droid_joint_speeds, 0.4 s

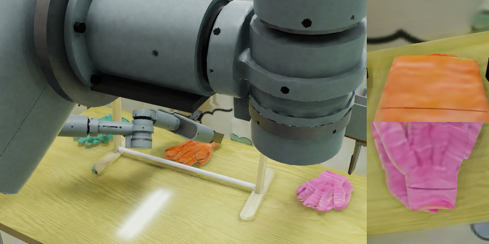R joints 55 103 67 59 -145 -45 -7, 587 -359 99, 2 0 -100, 17 99 0, 88. L joints 13 101 -32 -56 31 45 -66, 663 11 34, 82 -19 -53, -23 -97 0, 79. Camera -339 -455 671, 77 42 -48, 48 -88 0

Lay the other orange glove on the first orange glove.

[0.00, 0.00, 0.00, 0.00, 0.00, 0.00, 0.00, 0.00, 0.02, -0.05, -0.01, -0.14, -0.04, 0.07, 0.08, 0.12]
